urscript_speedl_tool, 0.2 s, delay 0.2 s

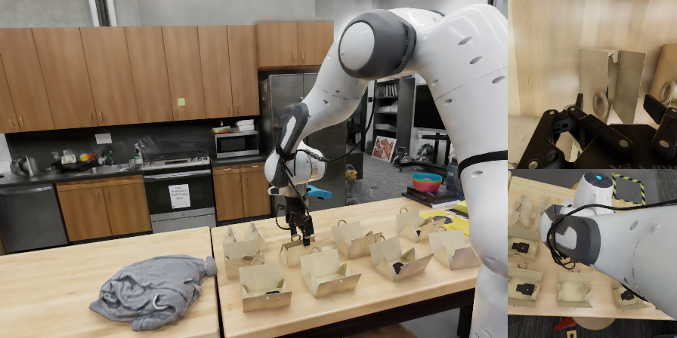R 123 468 809, 5 99 -12, 32 -13 -94, 89. Camera 539, -2 25 97, 100 7 0

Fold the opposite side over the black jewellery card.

speedl(in_tool([-0.002, -0.032, -0.030, 0.10, 0.01, -0.01]), a=5)
rq_move(0)
